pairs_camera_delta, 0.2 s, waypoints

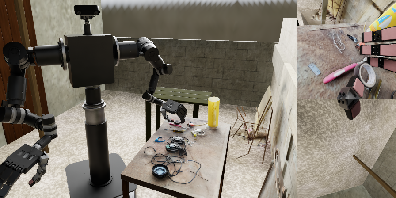R -608 418 1074, 45 80 -39, -83 23 -51, 117, tips -37 84 167, 68 210 227, 66 239 203, 64 257 170. L 248 188 1952, 0 91 -41, -100 2 3, 45, tips -22 -98 157, -18 -158 170, -37 -163 134, -36 -181 106. Base. Camera 906, 0 -94 -34

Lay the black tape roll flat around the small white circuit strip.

R: position x=+0 y=+0 z=+0 thumb thumb_x=+0 thumb_y=+0 thumb_z=+0 index index_x=+0 index_y=+0 index_z=+0 middle middle_x=-1 middle_y=+0 middle_z=+0 ring ring_x=-1 ring_y=+0 ring_z=+0 | L: position x=-8 y=-27 z=+9 rotation rx=+0.7 ry=-0.1 rz=-0.9 grip=-1 thumb thumb_x=+0 thumb_y=+0 thumb_z=+0 index index_x=-1 index_y=+0 index_z=+0 ring ring_x=+0 ring_y=+0 ring_z=+0 | base forward=+0 left=+0 turn_left=+0.0
